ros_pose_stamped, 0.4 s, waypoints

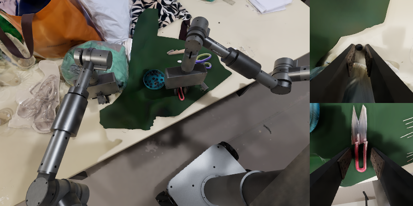R 513 -27 26, 0 0 -100, -46 -89 -1, 36. L 683 260 12, 0 0 -100, 39 92 0, 17. Base. Camera 271 297 750, 33 -25 -91, -60 -80 0
right_pose: {position: {x: 0.5125, y: -0.0272, z: 0.0261}, orientation: {x: -0.971, y: 0.238, z: -0.002, w: 0.003}}
right_gripper: {position: 0.0361}
left_pose: {position: {x: 0.6828, y: 0.2596, z: 0.0121}, orientation: {x: -0.198, y: -0.980, z: 0.000, w: 0.001}}
left_gripper: {position: 0.0170}
base: {forward: 0.0000, left: 0.0000, turn_left: 0.000}

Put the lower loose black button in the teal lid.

right_pose: {position: {x: 0.5105, y: -0.0267, z: 0.0245}, orientation: {x: -0.972, y: 0.236, z: -0.001, w: 0.002}}
right_gripper: {position: 0.0360}
left_pose: {position: {x: 0.6822, y: 0.2583, z: 0.0123}, orientation: {x: -0.199, y: -0.980, z: 0.001, w: 0.001}}
left_gripper: {position: 0.0003}
